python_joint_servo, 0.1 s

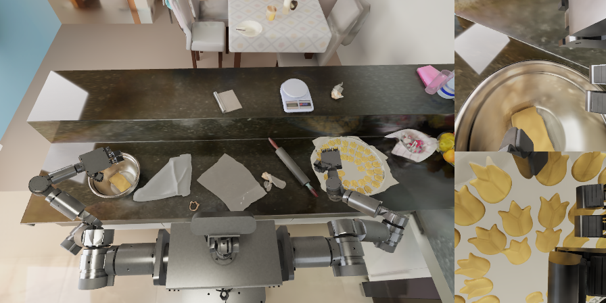R joints -88 28 -138 108 128 55 88, 504 -606 36, -3 -23 -97, -77 62 -12, 43, tips -61 -66 137, -70 -116 137, -45 -133 134, -6 -90 63. L joints -103 -51 -144 80 -94 -113 -82, 455 558 195, 13 35 -93, 87 -49 -6, 74, tips -58 71 137, -72 152 129, -52 181 130, -11 105 32. Camera -102 6 1257, 50 -3 -86, -4 -100 2
right.servo_j([-1.531, 0.496, -2.416, 1.877, 2.231, 0.959, 1.539])
right.gripper.move(0.043)
right.move_thumb(-0.061, -0.066, 0.137)
right.move_index(-0.070, -0.116, 0.137)
right.move_middle(-0.045, -0.133, 0.134)
right.move_ring(-0.006, -0.090, 0.063)
left.servo_j([-1.799, -0.883, -2.509, 1.402, -1.632, -1.968, -1.429])
left.gripper.move(0.074)
left.move_thumb(-0.058, 0.071, 0.137)
left.move_index(-0.072, 0.152, 0.129)
left.move_middle(-0.052, 0.181, 0.130)
left.move_ring(-0.011, 0.105, 0.032)

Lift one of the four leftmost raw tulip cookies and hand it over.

right.servo_j([-1.529, 0.509, -2.418, 1.867, 2.230, 0.962, 1.537])
right.gripper.move(0.044)
right.move_index(-0.070, -0.117, 0.137)
left.servo_j([-1.797, -0.882, -2.504, 1.397, -1.630, -1.969, -1.424])
left.gripper.move(0.076)
left.move_index(-0.072, 0.151, 0.129)
